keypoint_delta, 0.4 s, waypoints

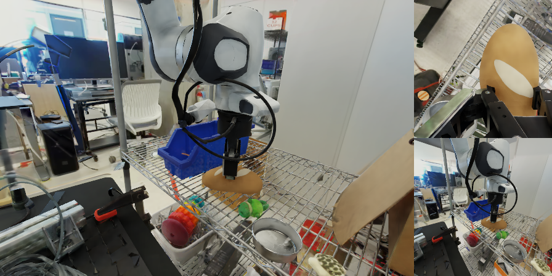R 66 259 421, 0 100 -1, 16 1 99, 41. Camera 352, 1 35 94, 100 -4 0

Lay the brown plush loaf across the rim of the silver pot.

R582508398494501547501500459
